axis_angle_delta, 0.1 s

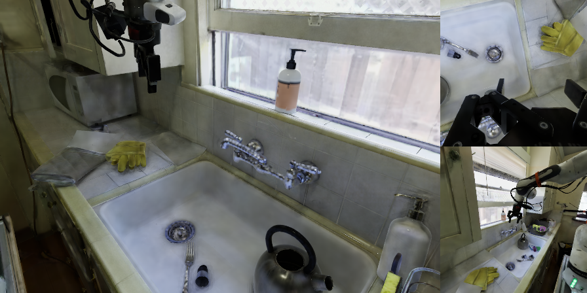R 474 111 375, 4 24 -97, 20 95 24, 88. Camera 175 -534 555, 58 67 -47, 76 -65 1

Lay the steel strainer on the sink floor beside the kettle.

position: 5.7 -0.8 -9.4; rotation: -0.57 -0.13 0.81 3.7
